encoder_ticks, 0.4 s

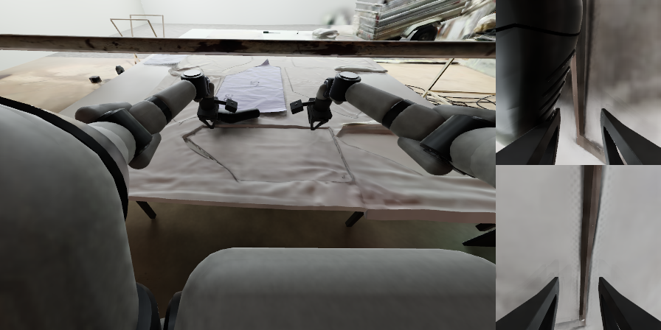R joints -55 27 -40 -70 -32 22 -78, 673 -205 19, 22 0 -98, 98 1 22, 36. L joints -56 23 -37 -63 -34 17 -78, 683 208 15, 21 -1 -98, -98 2 -21, 36. Torso joints 520. Base. Camera 63 61 409, 70 0 -72, 0 -100 1
1418,2353,1597,1254,1685,2302,1162,36,1413,2310,1632,1335,1657,2245,1160,36,520,0,0,2048

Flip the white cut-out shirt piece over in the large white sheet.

1424,2349,1595,1256,1685,2302,1170,36,1424,2331,1616,1299,1671,2266,1170,36,520,0,0,2048
